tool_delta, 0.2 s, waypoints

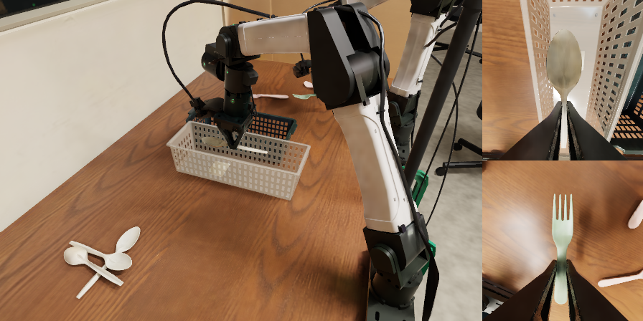R 249 457 974, -15 99 -4, -18 2 98, 15. L -18 432 646, -8 100 3, 36 0 93, 8. Camera 540, 0 60 80, 100 0 0

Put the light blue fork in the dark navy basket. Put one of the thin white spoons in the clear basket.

R545484494498499512485 L498515559499496499492
